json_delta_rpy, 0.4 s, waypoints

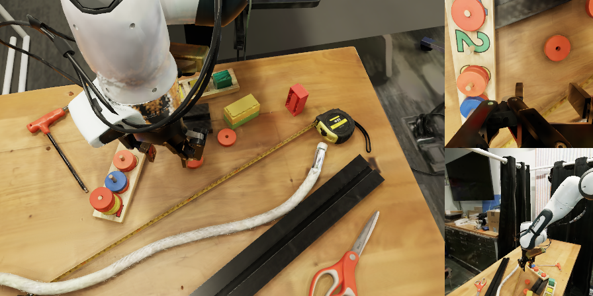R 619 5 78, 0 2 -100, 19 98 2, 50. Camera 869 92 601, -46 0 -89, 0 100 0

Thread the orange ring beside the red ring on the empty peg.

{"arm": {"position": {"x": -27.9, "y": 34.4, "z": -42.9}, "rotation": {"roll": -1.6, "pitch": -0.1, "yaw": -3.1}, "grip": 0.62}}
